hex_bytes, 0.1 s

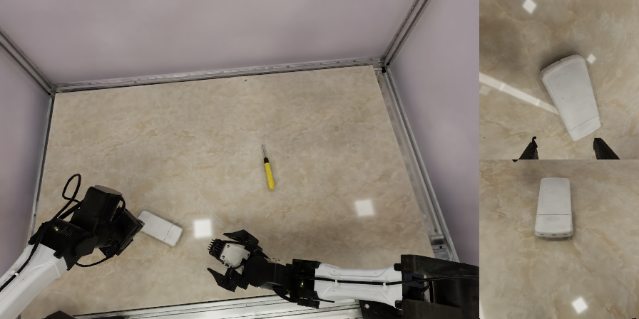R -62 813 96, -79 49 36, 41 -1 91, 85. L -282 811 151, 21 95 23, 65 -31 70, 41. Camera 896, -2 92 39, 100 2 0

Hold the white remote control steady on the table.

8337F18A38008008000F38117E07E67887BB858FFC
